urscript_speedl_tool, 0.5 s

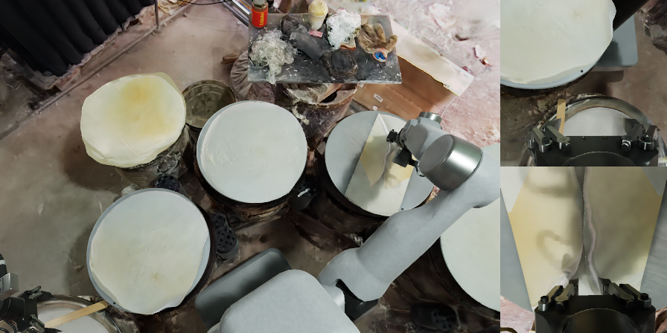R 520 1088 484, 17 92 34, -89 0 45, 29. L -516 960 -79, 28 94 -18, 46 -29 -84, 88. Camera 1899, 0 94 34, 100 0 0

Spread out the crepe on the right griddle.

speedl(in_tool([-0.008, 0.001, -0.006, 0.00, -0.01, 0.00]), a=5) # right
rq_move(255) # right
speedl(in_tool([0.000, 0.000, 0.000, 0.00, 0.00, 0.00]), a=5) # left
rq_move(1) # left
